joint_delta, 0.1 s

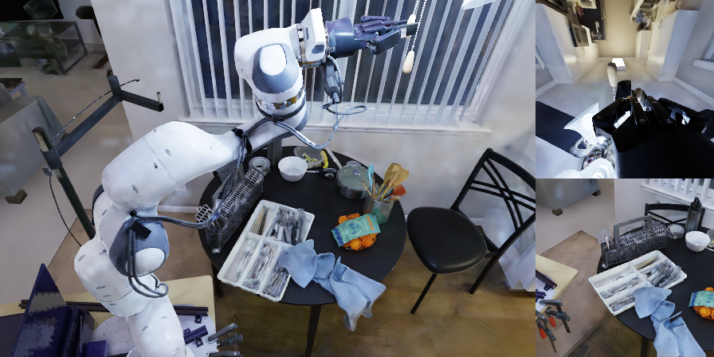R joints 23 -10 -1 -80 -78 149 72, 180 -612 1135, -16 -97 17, 99 -16 0, 16. Camera -482 -216 1399, 72 -12 -68, -17 -99 0

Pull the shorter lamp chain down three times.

R504527496529550495458484
